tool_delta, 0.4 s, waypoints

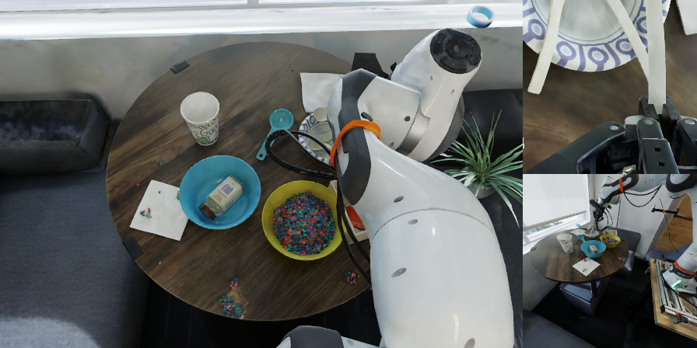R 255 677 493, 0 93 36, 21 -35 91, 9. Camera 796, 0 89 46, 100 0 0

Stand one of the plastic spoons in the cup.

R649498410492458480491
